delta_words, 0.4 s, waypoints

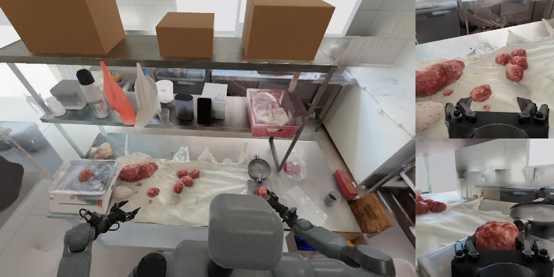R 345 1093 593, -60 15 79, 80 0 60, 62. L -385 953 436, 36 56 74, 90 1 -44, 83. Camera 1145, 1 72 70, 100 -1 0

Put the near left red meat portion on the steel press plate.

R right 0 tipaway 0 close 7 L right 0 tipaway 0 open 1
